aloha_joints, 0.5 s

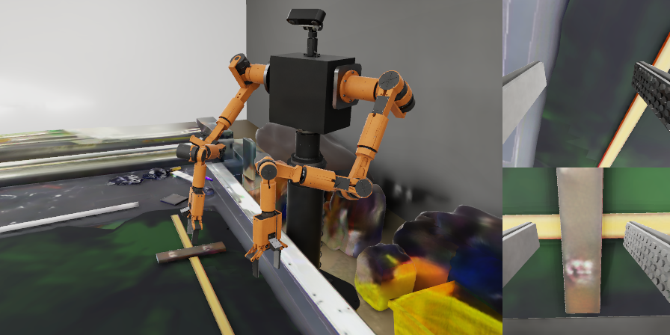R joints 143 -96 -120 -57 14 99 54, 516 -126 81, 15 -5 -99, -43 -90 -2, 71. L joints -126 -86 127 -79 -24 105 -118, 552 288 143, 1 0 -100, 99 -15 1, 72. Torso joints 60. Base. Camera 1402 1066 899, -67 -66 -34, -70 71 0
[-2.200, -1.508, 2.220, -1.375, -0.422, 1.840, -2.067, 0.99, 2.488, -1.669, -2.101, -0.993, 0.248, 1.735, 0.937, 0.98, 0.060, 0.000, 0.000, 0.000]

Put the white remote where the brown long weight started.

[-2.200, -1.508, 2.220, -1.375, -0.422, 1.840, -2.067, 1.00, 2.417, -1.488, -1.885, -1.346, 0.379, 2.034, 0.984, 1.00, 0.060, 0.000, 0.000, 0.000]
